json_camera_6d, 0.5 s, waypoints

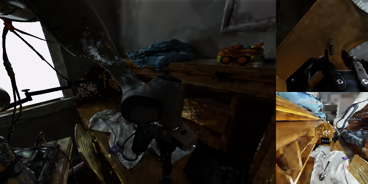R 99 282 418, 5 94 35, 11 -35 93, 30. Camera 490, -6 -93 -35
{"arm": {"position": [0.099, 0.282, 0.418], "rotation": [-0.992, 0.008, 0.123, 0.112, -0.349, 0.930], "gripper": 0.030}}

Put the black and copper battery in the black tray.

{"arm": {"position": [0.103, 0.337, 0.437], "rotation": [-0.993, 0.017, 0.117, 0.103, -0.361, 0.927], "gripper": 0.030}}
